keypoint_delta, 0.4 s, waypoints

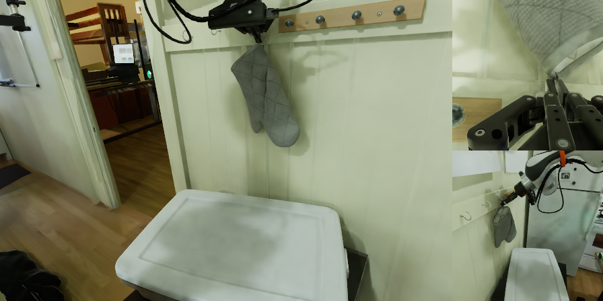R 96 -14 786, 33 64 69, -90 0 44, 7. Camera 191, -3 39 92, 100 7 0

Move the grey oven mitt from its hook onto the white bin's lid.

R509470516476536469489537463
